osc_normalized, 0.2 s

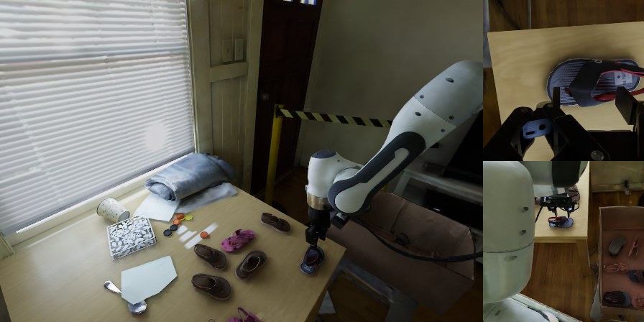R 513 161 79, -17 -3 -99, -25 97 1, 61. Camera 176 702 754, 73 -45 -52, -51 -86 3

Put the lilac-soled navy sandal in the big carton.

[-0.007, -0.005, -0.073, -0.004, -0.002, -0.007, -0.36]
